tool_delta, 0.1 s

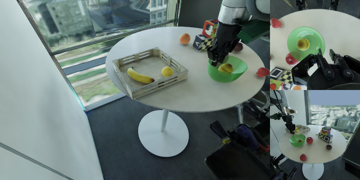R 321 327 464, 11 99 6, -89 12 -43, 31. Camera 448, -6 71 70, 100 8 0

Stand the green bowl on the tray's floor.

R495501517500499500501
